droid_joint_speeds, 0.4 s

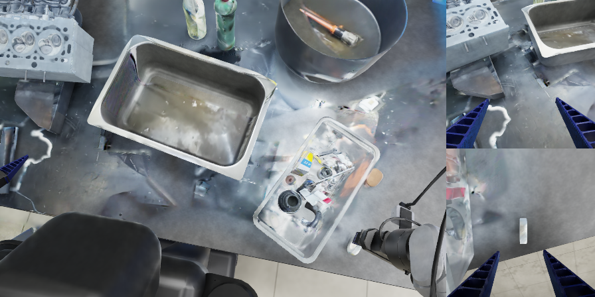R joints 113 -92 -90 -102 63 -65 92, 160 -557 107, -1 0 -100, -31 -95 0, 67. L joints 65 51 69 -130 125 51 136, 251 420 217, 77 -30 -57, -37 -93 -2, 103. Camera 182 -169 874, 24 6 -97, 17 -98 -2

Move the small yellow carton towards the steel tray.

[-0.04, 0.03, -0.15, 0.00, -0.01, -0.19, 0.06, 0.27, 0.00, 0.00, 0.00, 0.00, 0.00, 0.00, 0.00, 0.00]
